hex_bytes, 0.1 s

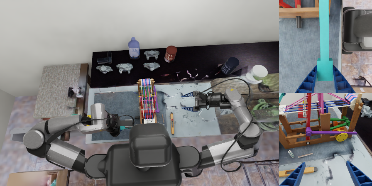R 274 981 345, -86 50 10, 12 0 99, 76. L -139 966 176, 25 97 3, 7 2 -100, 26. Camera 1133, -2 92 39, 100 2 0

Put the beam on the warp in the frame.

8008008008008008003ED816804805800800800FFF
